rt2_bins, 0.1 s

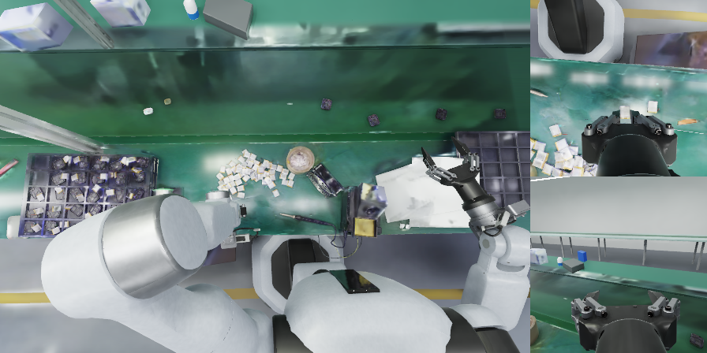R 420 -318 251, 93 27 -25, 28 -96 0, 90. L 259 276 34, 0 -1 -100, -6 100 -1, 18. Camera 280 170 931, 11 -1 -99, -6 -100 0

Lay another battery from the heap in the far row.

0 128 128 128 128 128 128 0 127 128 124 129 128 124 241
